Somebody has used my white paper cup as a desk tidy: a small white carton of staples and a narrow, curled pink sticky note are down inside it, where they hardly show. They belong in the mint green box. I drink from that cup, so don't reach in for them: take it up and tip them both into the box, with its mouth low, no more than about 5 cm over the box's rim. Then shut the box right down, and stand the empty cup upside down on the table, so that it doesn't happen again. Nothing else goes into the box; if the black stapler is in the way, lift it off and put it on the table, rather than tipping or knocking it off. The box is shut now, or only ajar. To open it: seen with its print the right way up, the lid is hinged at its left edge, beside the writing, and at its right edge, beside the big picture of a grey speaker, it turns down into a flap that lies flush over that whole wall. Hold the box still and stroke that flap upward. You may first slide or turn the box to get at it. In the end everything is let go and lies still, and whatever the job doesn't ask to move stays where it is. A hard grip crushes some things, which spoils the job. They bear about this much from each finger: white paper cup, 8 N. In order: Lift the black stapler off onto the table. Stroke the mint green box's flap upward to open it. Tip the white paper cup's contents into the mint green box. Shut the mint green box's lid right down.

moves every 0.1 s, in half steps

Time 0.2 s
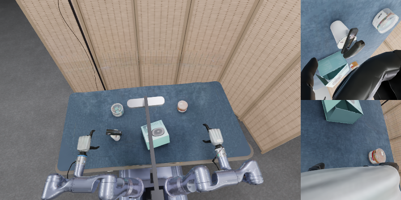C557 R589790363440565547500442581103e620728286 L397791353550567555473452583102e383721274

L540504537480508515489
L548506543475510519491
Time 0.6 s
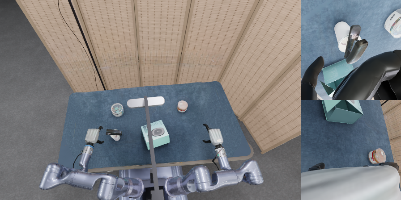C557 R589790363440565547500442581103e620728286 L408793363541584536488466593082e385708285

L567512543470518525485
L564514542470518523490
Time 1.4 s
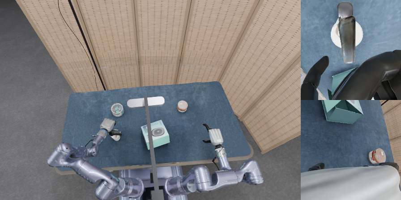C557 R589790363440565547500442581103e620728286 L424797374524597506509491599069e397695303

hold
hold
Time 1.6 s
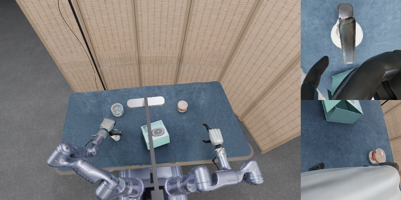C557 R589790363440565547500442581103e620728286 L424797373524597506509492599069e397695303

hold
L500514500
L500524500
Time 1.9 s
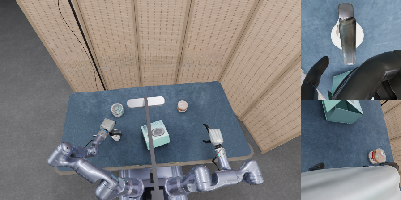C557 R589790363440565547500442581103e620728286 L424798373524597506509492599069e396696304

L500534500500500500493
L498538501502500499493
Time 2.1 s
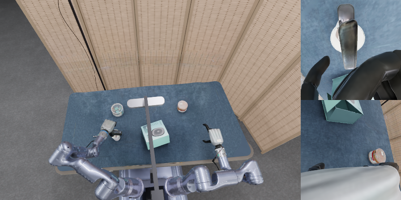C557 R589790363440565547500442581103e620728286 L424802373524597506509492599065e396700305

L498536501502500499490
L498532501500498500493
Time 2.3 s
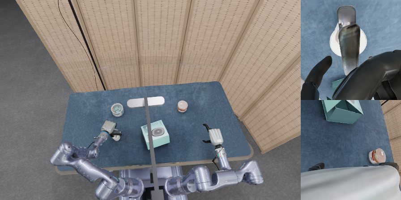C557 R589790363440565547500442581103e620728286 L424806373524597506509492599057e395703306

L498522501500500500494
L498514501
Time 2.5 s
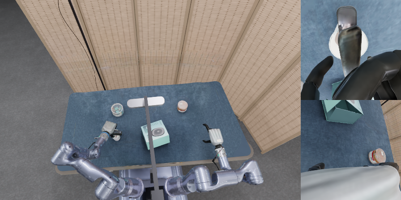C557 R589790363440565547500442581103e620728286 L424808373524597506509492599053e395705307

L496506501500500500460
L500502500500498500460
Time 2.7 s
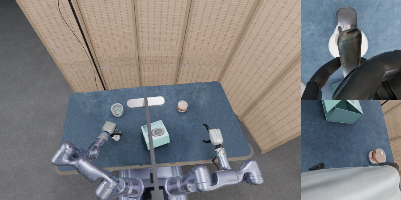C557 R589790363440565547500442581103e620728286 L424808373524597506509492599025e395706307

L498500501500498500488
L500502500500500500489
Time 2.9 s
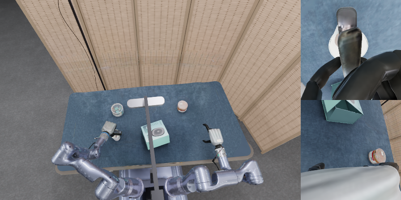C557 R589790363440565547500442581103e620728286 L424808373524597506509492599025e395706307

L500502500500500500489
hold
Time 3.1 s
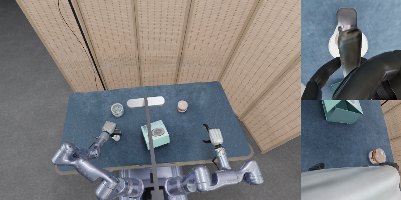C557 R589790363440565547500442581103e620728286 L424808373524597506509492599025e395706307

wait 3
L498492501
L498486501
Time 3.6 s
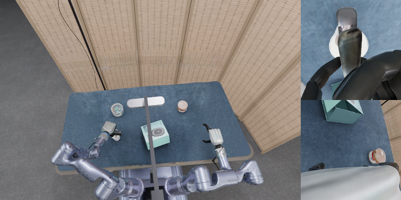C557 R589790363440565547500442581103e620728286 L424808373524597506508492599025e395705307

L501472504
L507460508
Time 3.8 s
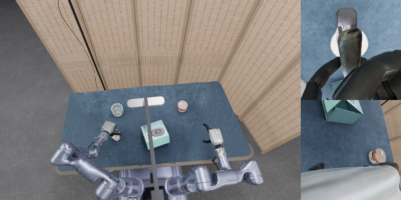C557 R589790363440565547500442581103e620728286 L424805373524597505508493599025e396702306

L523468549
L539482586
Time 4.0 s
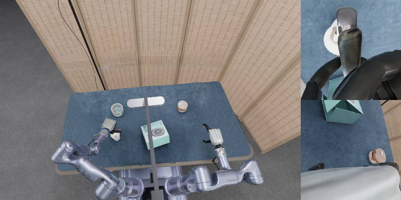C557 R589790363440565547500442581103e620728286 L426803379524597505508492599025e398701309

L551518603
L555552604
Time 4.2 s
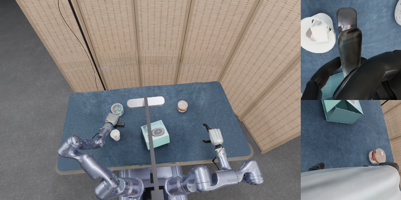C557 R589790363440565547500442581103e620728286 L429804388523597507508491599025e401703314

L558580586
L556588574
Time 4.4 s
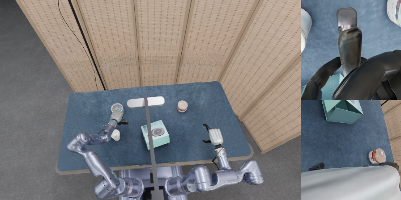C557 R589790363440565547500442581103e620728286 L436814400524597506508491599025e408714323

L540580546
L530564526
